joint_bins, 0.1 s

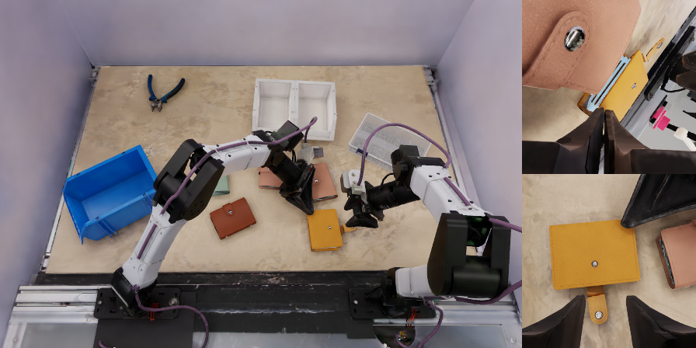R joints -4 80 45 -60 -49 -94, 202 -210 76, -1 76 -65, 100 -1 -3, 38. L joints -44 135 99 -35 49 -26, 238 -120 33, -38 -69 -62, -26 -56 79, 0. Camera -162 10 959, 48 0 -88, 0 -100 0

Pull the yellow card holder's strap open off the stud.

128 131 131 128 129 141 115 128 128 128 130 127 128 1
